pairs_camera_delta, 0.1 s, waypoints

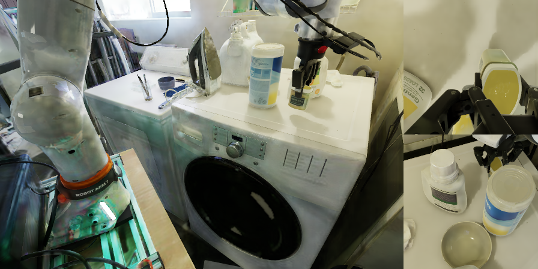R 330 -138 648, 7 82 58, -74 43 -52, 42. Camera 361, -8 -82 -56

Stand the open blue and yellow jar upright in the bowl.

position x=-4 y=-79 z=-26 rotation rx=-0.5 ry=+1.0 rz=+0.1 grip=-40
